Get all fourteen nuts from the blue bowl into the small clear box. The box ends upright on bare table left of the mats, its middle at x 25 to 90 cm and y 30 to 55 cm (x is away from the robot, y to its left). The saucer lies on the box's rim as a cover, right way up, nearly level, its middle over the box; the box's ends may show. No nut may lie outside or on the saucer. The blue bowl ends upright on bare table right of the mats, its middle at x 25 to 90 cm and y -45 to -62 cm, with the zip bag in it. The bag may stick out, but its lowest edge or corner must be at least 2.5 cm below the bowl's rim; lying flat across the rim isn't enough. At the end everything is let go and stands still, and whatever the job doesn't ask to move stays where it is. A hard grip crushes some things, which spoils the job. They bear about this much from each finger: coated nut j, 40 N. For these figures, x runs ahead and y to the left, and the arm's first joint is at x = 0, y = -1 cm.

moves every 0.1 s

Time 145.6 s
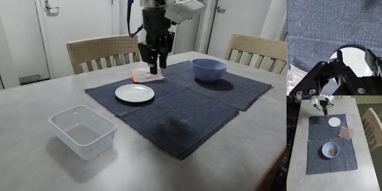C527 R517546388513599510437515424044e593415328

R529495533502499503500
R523495527502500503500
R524495528503500503500
R524496529503500503500
R528496533503499503500
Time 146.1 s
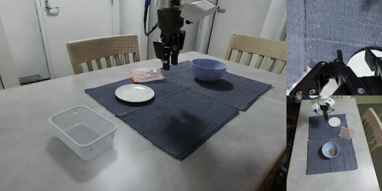C527 R528546398513599510437516424044e596415330

R523495528503499503500
R524495529503499503500
R525495530503499503500
R528495534503499502500
R523495528503499502500
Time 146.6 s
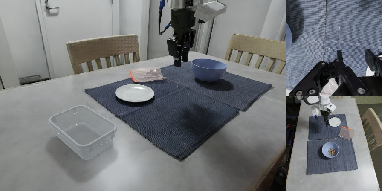C527 R539546409513599510437516424044e599414333

R524496530503500502500
R524496531503499503500
R527496535503499503500
R522497530503499503500
R523498531503500502500
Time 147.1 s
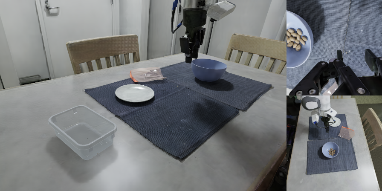C527 R550546419514598511437517424044e603414335

R523498533503500502500
R524499535503500502500
R519499533503500502500
R515500532503500502500
R511500530503499503500
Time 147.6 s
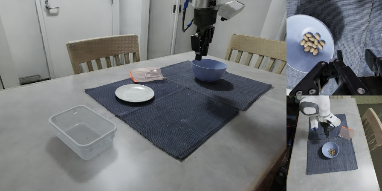C527 R560545427514598511437518424044e605414338

R508501529503499503500
R506501527503500503500
R504501525503500502500
R501501523503500502500
R500501521503500502500
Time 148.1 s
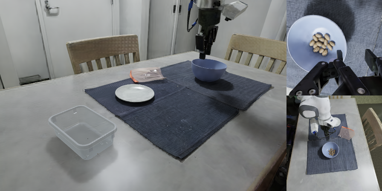C527 R565545432514598512438518424044e606415339

R500501521502500502500
R500501521502500503500
R501501521502500503500
R499501518503500502500
R497500516503500502500
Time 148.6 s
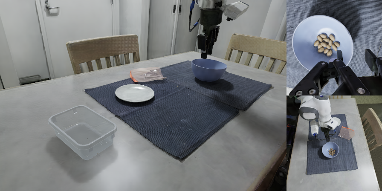C527 R567546435514598512438518424044e607416341

R494500514503500502500
R494500514503500502500
R494500514503500502500
R494500513503500502500
R495501511
R497501507
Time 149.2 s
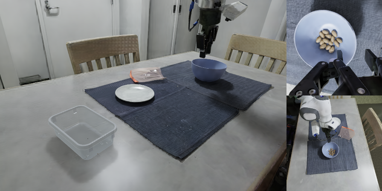C527 R567545438513598514437519424044e606416341

R498501504
R498500501
R498499499
R498499498
R499499498
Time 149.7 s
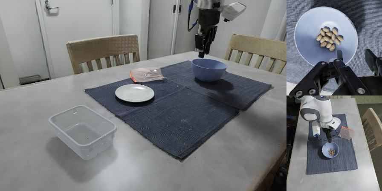C527 R566546439512598515437519424044e606417342

hold
hold
R502499499
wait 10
R501513497
R501524495
R500528495
R499532497
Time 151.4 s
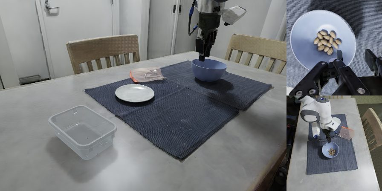C527 R566550437513598514438518424044e605418343

R499531499
R499528501
R499524501
R499520502
R498514502
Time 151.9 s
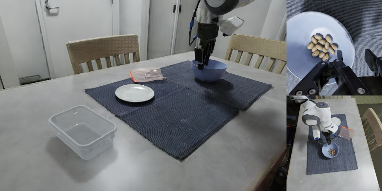C527 R567558436512598513438518423044e603421346

R498513503
R498513503
R498514503
R499515503
R499514503
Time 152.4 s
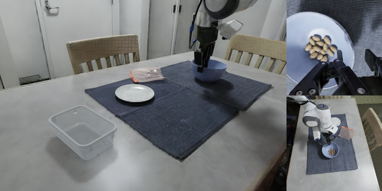C527 R567560436512598513438517423044e602422347

R499511503
R498508503
R498506504502502500460
R498506504502502500460
R499505503502501500460
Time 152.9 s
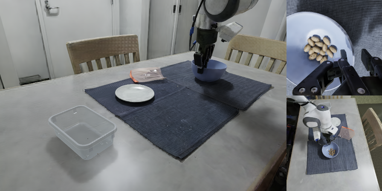C527 R566562436512598513438518424027e602423348

R499504503501501500468
R499502502501500500478
R500500502500500500486
R500499502500500500495
hold
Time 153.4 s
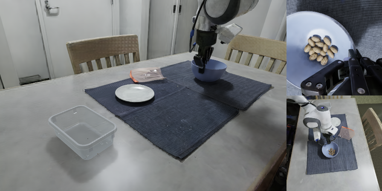C527 R566563436512598514437518424003e602423348

hold
hold
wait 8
R501477499
R500454499
R494435492
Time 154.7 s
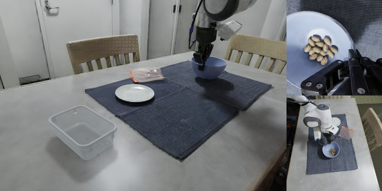C527 R566558438512598515437519425003e602422347

R488422483
R480435469497499501497
R474453460496499502497
R470471453496499502497
R478487460496500502497
